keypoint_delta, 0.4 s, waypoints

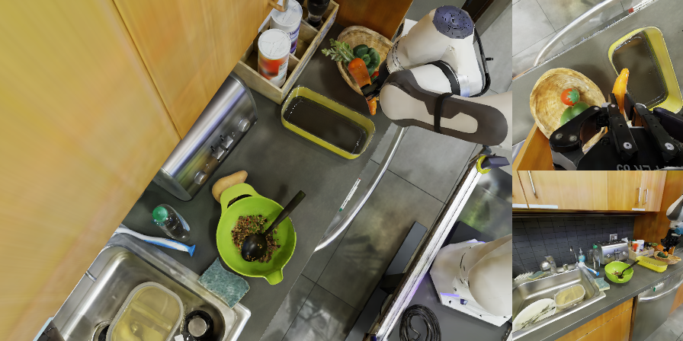R 280 1041 449, -15 99 5, -87 -11 -49, 17. Camera 1194, 0 97 24, 100 0 0

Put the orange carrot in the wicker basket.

R556517577499499495525504518
